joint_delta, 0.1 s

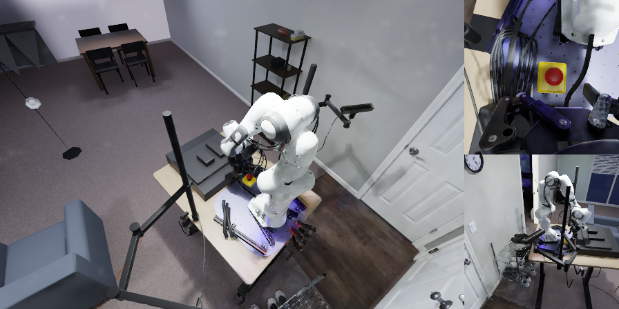R joints 142 -5 31 -156 -6 128 -15, 63 283 132, 7 -39 -92, -98 -20 2, 87. Camera -542 -226 1141, 47 49 -73, 73 -68 0

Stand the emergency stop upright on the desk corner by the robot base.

R495520498511498506497501
